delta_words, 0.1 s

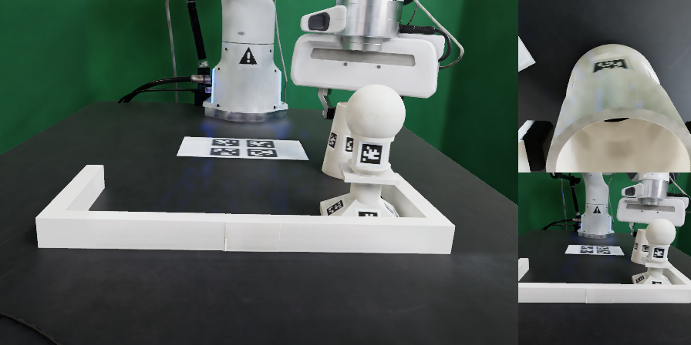R 147 126 709, 0 100 0, 92 0 -40, 66. Camera 212, 1 30 96, 100 -5 0

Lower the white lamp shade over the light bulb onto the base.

R left 3 up 23 away 2 tipaway 0 close 41
